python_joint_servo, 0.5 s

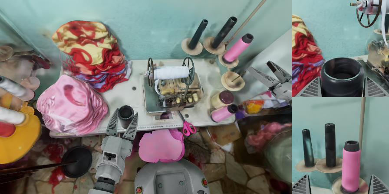R joints -50 -19 15 -115 15 -42 22, 687 -309 308, 94 23 -27, 24 -97 0, 99. L joints 84 32 -19 -130 -34 29 -9, 532 287 229, 90 -26 -35, -27 -96 0, 70. Camera 382 268 771, 37 -11 -92, -9 -99 8
right.servo_j([-0.876, -0.340, 0.259, -2.006, 0.267, -0.740, 0.392])
right.gripper.move(0.099)
left.servo_j([1.475, 0.557, -0.327, -2.274, -0.585, 0.506, -0.159])
left.gripper.move(0.070)

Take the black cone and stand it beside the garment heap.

right.servo_j([-0.729, -0.355, 0.199, -1.801, 0.236, -0.672, 0.390])
right.gripper.move(0.100)
left.servo_j([1.284, 0.539, -0.200, -2.094, -0.538, 0.484, -0.107])
left.gripper.move(0.030)
